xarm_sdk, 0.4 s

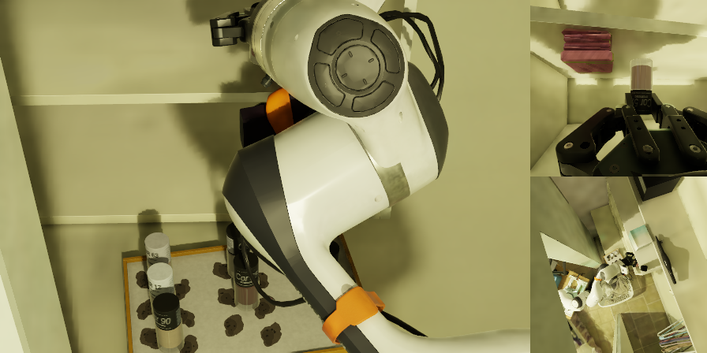R 763 -474 1072, 80 -47 -37, 51 86 1, 26. Camera 169 65 1504, 57 -52 -63, -68 -74 -1
arm.set_servo_cartesian([763.0, -474.1, 1072.3, 178.6, 68.6, 148.1])
arm.set_gripper_position(256)

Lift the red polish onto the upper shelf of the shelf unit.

arm.set_servo_cartesian([766.3, -474.9, 1062.9, 180.4, 67.6, 150.6])
arm.set_gripper_position(4)
